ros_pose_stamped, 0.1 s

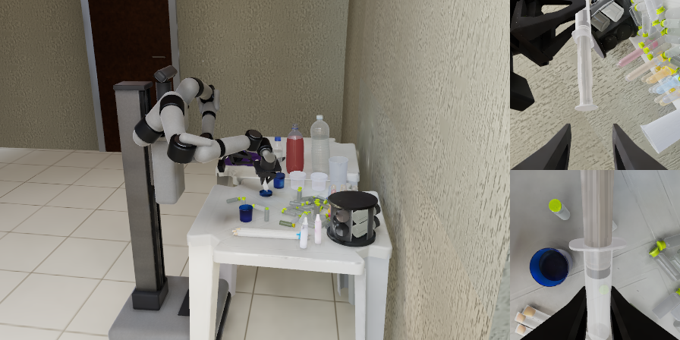R 395 -77 167, -16 38 -91, 94 35 -1, 17. L 324 50 219, 86 -48 -18, 13 54 -83, 32. Camera 515 -1759 832, -9 94 -34, 100 9 0
right_pose: {position: {x: 0.3951, y: -0.0775, z: 0.1671}, orientation: {x: -0.557, y: -0.803, z: -0.116, w: 0.178}}
right_gripper: {position: 0.0168}
left_pose: {position: {x: 0.3238, y: 0.0499, z: 0.2186}, orientation: {x: -0.190, y: 0.743, z: -0.441, w: 0.466}}
left_gripper: {position: 0.0317}

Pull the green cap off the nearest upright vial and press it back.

right_pose: {position: {x: 0.3844, y: -0.0899, z: 0.1605}, orientation: {x: -0.559, y: -0.806, z: -0.105, w: 0.165}}
right_gripper: {position: 0.0106}
left_pose: {position: {x: 0.3213, y: 0.0506, z: 0.2117}, orientation: {x: -0.157, y: 0.796, z: -0.397, w: 0.430}}
left_gripper: {position: 0.0323}
